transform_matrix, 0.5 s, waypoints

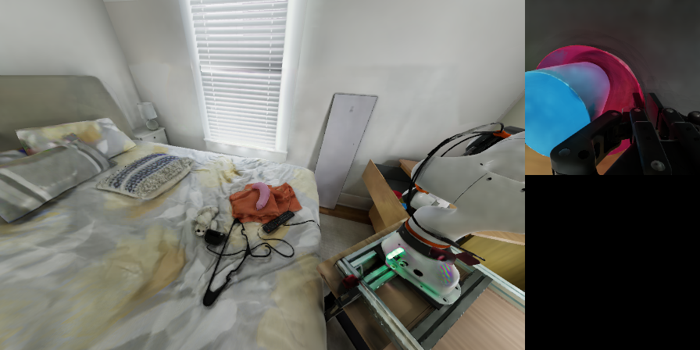R 168 -565 -129, 21 -16 -96, -69 67 -27, 13. Camera -56 649 693, 75 -36 -56, -41 -91 3
matrix: -0.687 -0.694 0.213 0.168 -0.726 0.669 -0.161 -0.565 -0.031 -0.265 -0.964 -0.129; gripper: 0.013

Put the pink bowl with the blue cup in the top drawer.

matrix: -0.687 -0.695 0.214 0.163 -0.726 0.667 -0.164 -0.561 -0.029 -0.268 -0.963 -0.077; gripper: 0.014
